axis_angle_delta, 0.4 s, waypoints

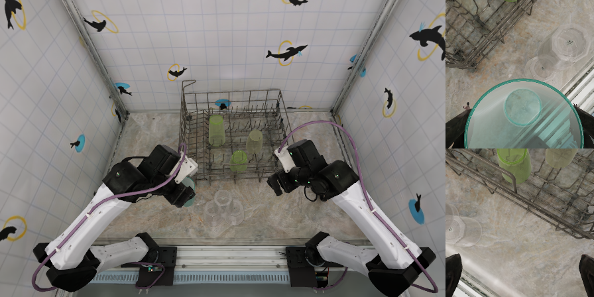R 209 -166 264, 47 29 -83, 55 -84 1, 95. L 158 151 285, 33 -35 -88, -71 -70 1, 76. Camera -171 15 971, 57 2 -82, 0 -100 -2

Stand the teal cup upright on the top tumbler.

right position: -0.3 0.0 0.3; rotation: 0.62 -0.18 0.76 1.0; gripper: 9.6
left position: -2.5 -3.9 2.7; rotation: -0.02 -0.05 -1.00 8.6; gripper: 7.1
